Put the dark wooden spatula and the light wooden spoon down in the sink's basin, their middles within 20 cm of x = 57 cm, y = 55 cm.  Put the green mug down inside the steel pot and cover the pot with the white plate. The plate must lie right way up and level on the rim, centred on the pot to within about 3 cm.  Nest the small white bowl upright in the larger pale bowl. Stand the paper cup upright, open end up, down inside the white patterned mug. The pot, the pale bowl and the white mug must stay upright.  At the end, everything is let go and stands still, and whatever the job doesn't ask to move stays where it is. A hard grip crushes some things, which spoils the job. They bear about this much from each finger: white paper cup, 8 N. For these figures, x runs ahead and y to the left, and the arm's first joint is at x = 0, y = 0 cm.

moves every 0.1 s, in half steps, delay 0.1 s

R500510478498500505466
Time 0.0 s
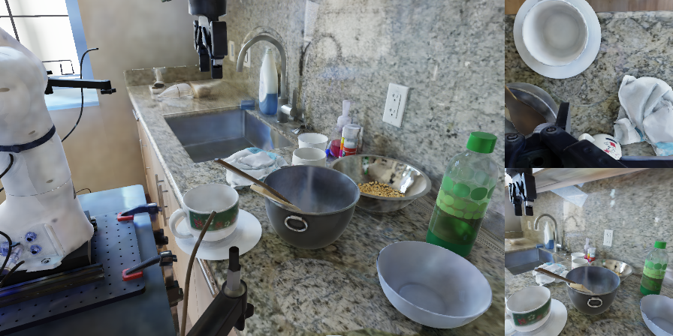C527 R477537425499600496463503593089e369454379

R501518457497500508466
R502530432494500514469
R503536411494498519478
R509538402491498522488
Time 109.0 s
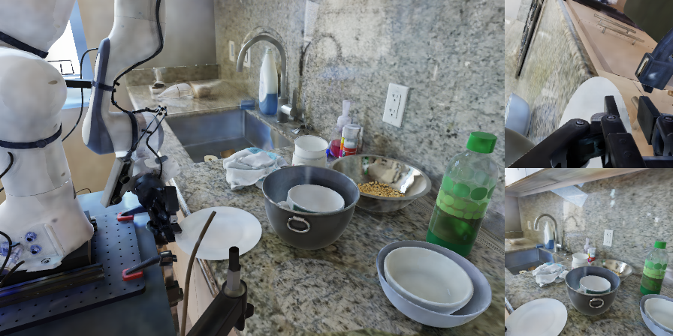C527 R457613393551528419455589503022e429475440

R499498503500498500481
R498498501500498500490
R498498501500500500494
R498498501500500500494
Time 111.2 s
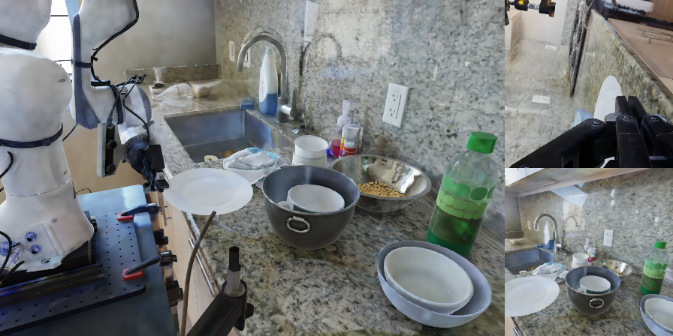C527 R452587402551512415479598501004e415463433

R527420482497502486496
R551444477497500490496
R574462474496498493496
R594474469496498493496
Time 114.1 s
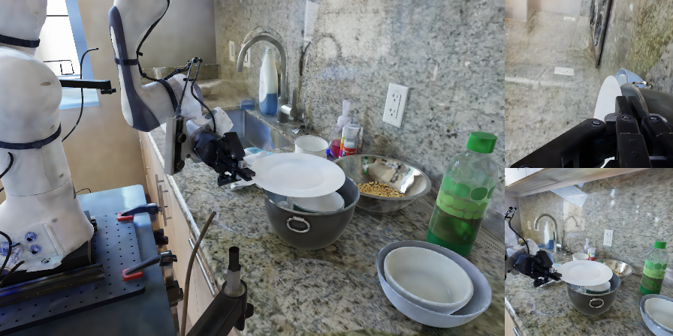C527 R498577394560507420486599499004e424460421

R511500490
R506500495
hold
hold
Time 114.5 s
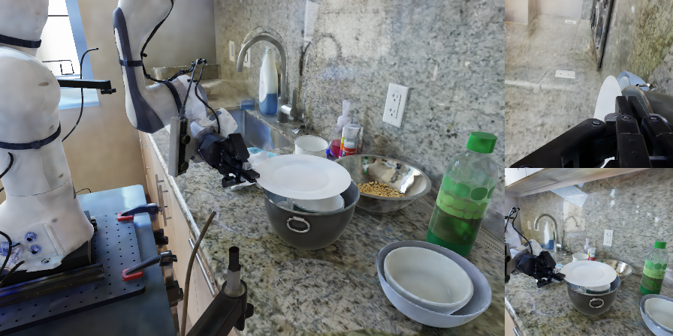C527 R500577392559507419486599499004e426461421

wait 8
R497506504
R497512504
R497518504
R497522504
R499526503
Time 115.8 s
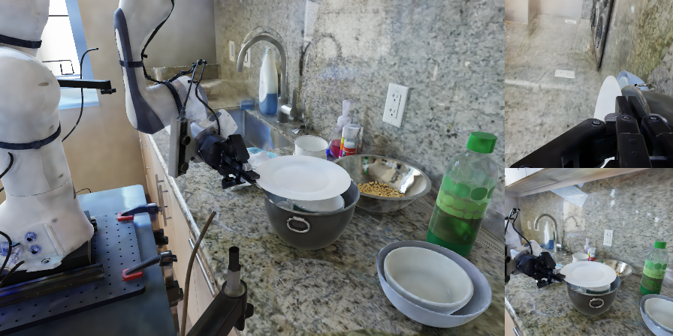C527 R500578392559507419486599498004e426461421

R500524504
R502524504
R500524504
R500520504
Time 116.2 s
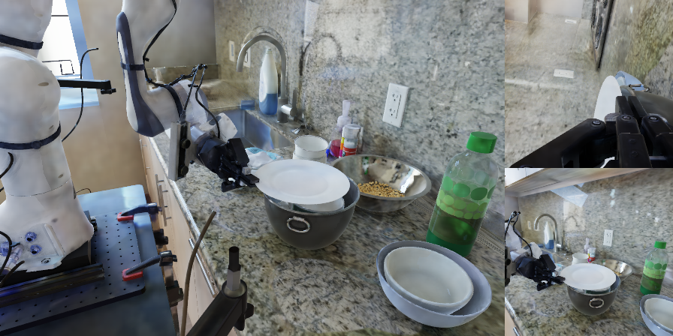C527 R500580392559506419486599497004e428463423

R500516504
R500512504
R500510504
R499508503501500497518
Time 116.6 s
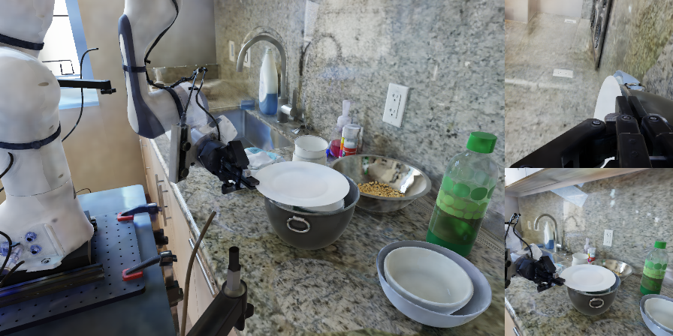C527 R500581392559506420486599497004e429464424

R499506503501500497518
R498504501499502498517
R499502498498502501508
R496502497
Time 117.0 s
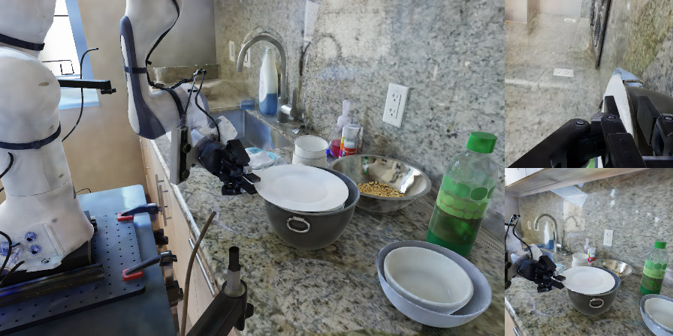C527 R500582393559506420488599499022e429464425

R496502497
R496500497
R496500497
R496498497
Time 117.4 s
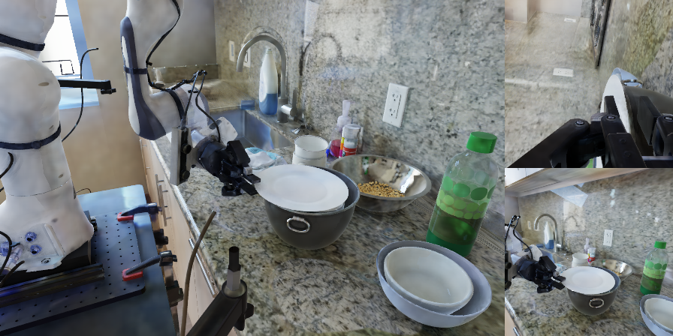C527 R500583392559506420487599498023e430465425

hold
hold
hold
hold
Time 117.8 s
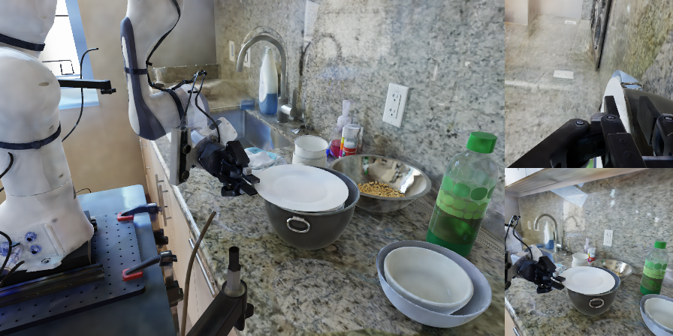C527 R500582392559506419487599498022e430465425

hold
hold
R486498498
R469498495
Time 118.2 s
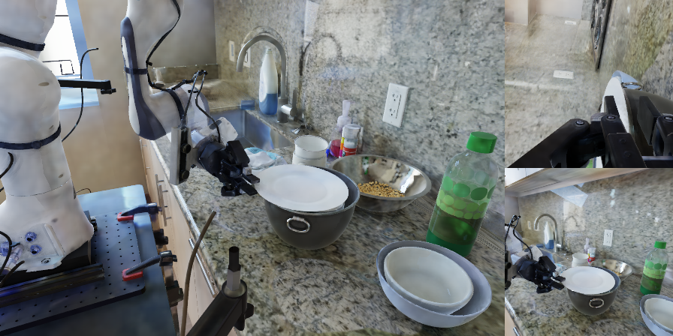C527 R500582392558506419487599498022e429465425

R462488499500498500540
R458478501502498499540
R461456508504498498540
R466434512504498498540
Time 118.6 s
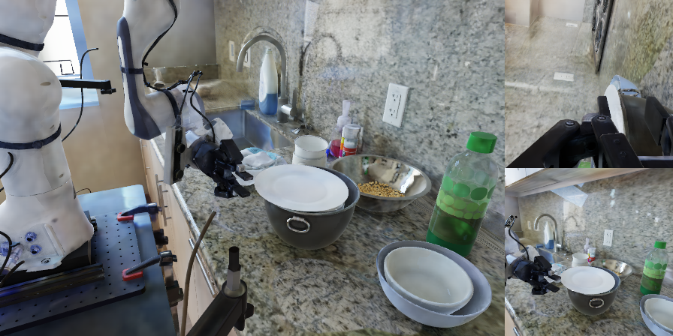C527 R496582392558505419486599496038e428464425

R470422515504498500540
R470418515504498500538
R473430509504498500529
R476444505504498500520
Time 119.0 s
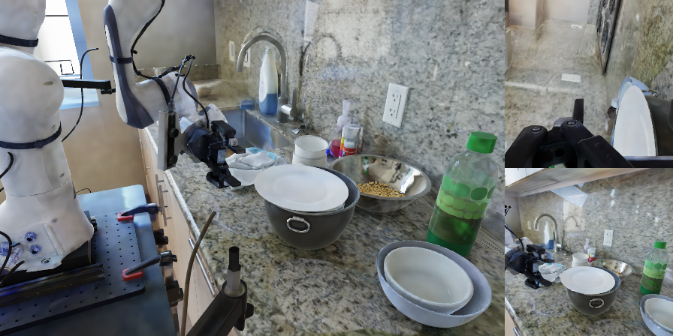C527 R493574395558504419487599496069e422460422

R481464498504498500512
R487478495
R490488494
R492492493
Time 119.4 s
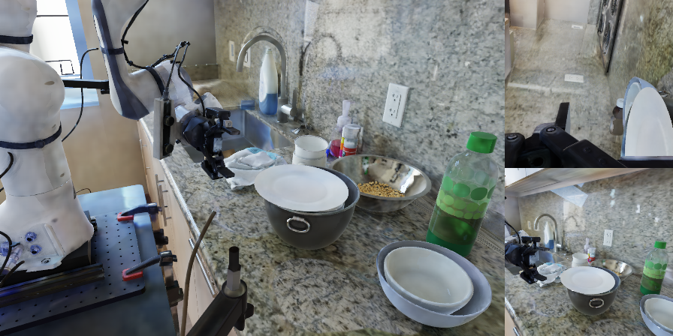C527 R491568397558505419487599497089e417456417

R493494495
R493492495
R494492496
R496494497
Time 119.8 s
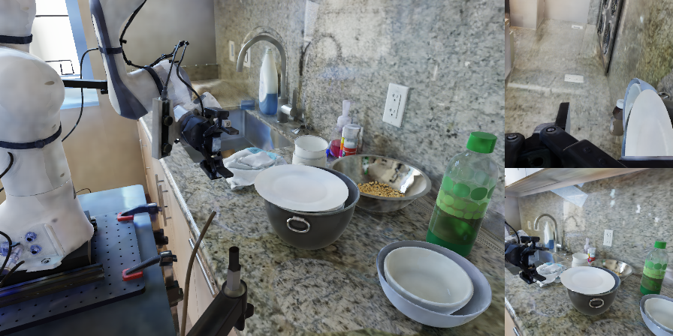C527 R491568396558505419487599497089e417456416

R499496498
hold
hold
R503504501
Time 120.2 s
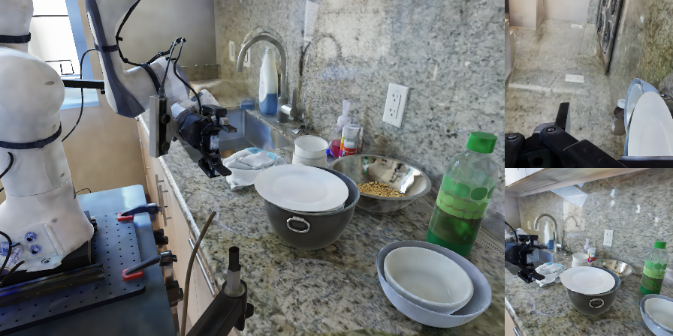C527 R490567396558506419488599498089e415455414

R504506503
R504506503
R503506501
R504506500
R504506500
R504506500
R504506500
R504504500
R504504500
R504502500
hold
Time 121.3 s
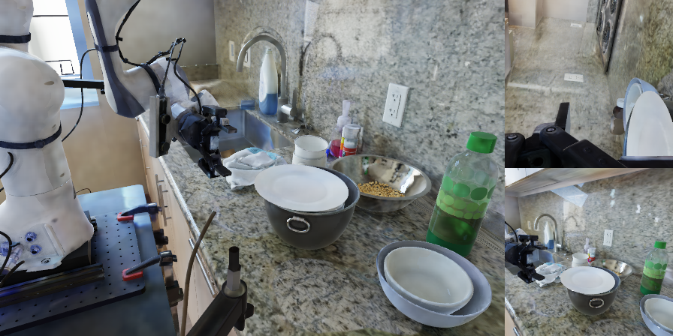C527 R490567396559506419487599498089e415455414

hold
hold
hold
hold
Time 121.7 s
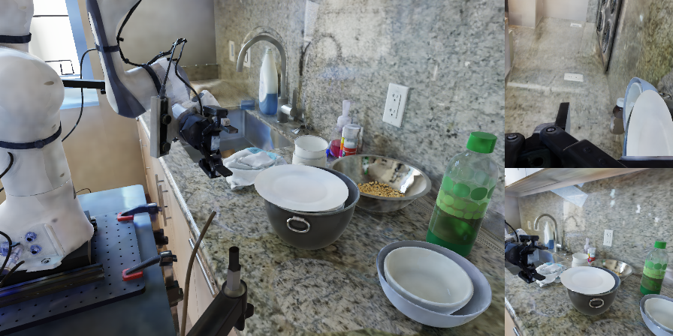C527 R490567396559506419487599498089e415455414

done
